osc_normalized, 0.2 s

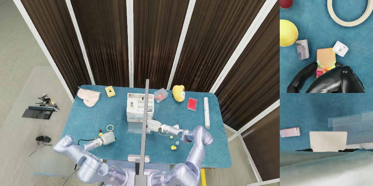R 426 -82 99, 32 -3 -95, 7 100 -1, 59, tips -8 92 120, -20 140 139, -23 80 86, -37 79 75, -49 78 59. L 309 264 7, -1 1 -100, 45 -89 -1, 29, tips 24 92 111, 45 120 133, 40 80 83, 47 80 63, 64 78 56. Camera -137 0 1352, 57 4 -82, 9 -100 2

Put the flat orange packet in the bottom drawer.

[0.005, 0.262, -0.023, -0.021, -0.075, 0.070, 0.05, 0.000, 0.000, 0.000, 0.000, 0.000, 0.000, 0.000, 0.000, 0.000, 0.000, 0.000, 0.000, 0.000, 0.000, 0.000, -0.002, -0.002, 0.085, -0.002, -0.005, 0.001, 0.61, 0.000, 0.000, 0.000, 0.000, 0.000, 0.000, 0.000, 0.000, 0.000, 0.000, 0.000, 0.000, 0.000, 0.000, 0.000]
